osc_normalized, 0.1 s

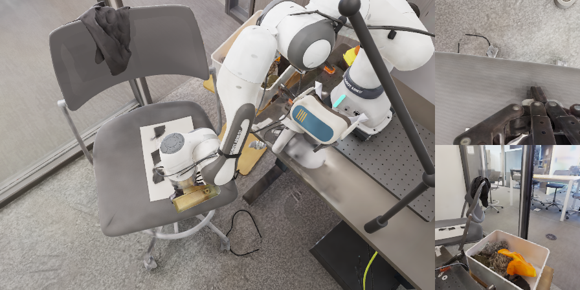R 671 -108 112, 6 21 -98, 96 -27 1, 0. Camera 817 200 1218, -30 -34 -89, -76 65 0

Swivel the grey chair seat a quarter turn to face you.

[0.000, 0.000, 0.000, 0.000, 0.000, 0.000, 1.00]
